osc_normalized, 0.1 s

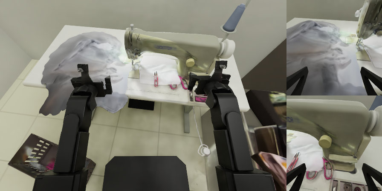R 562 -230 158, 94 0 -35, 0 -100 1, 99. L 557 218 142, 93 -3 -38, -2 -100 2, 99. Base. Camera 220 23 580, 50 0 -87, 0 -100 0

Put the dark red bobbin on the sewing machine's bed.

[-0.016, -0.004, -0.034, -0.001, 0.058, -0.003, -0.78, 0.000, 0.000, 0.000, 0.000, 0.000, 0.000, -0.98, 0.000, 0.000, 0.000]
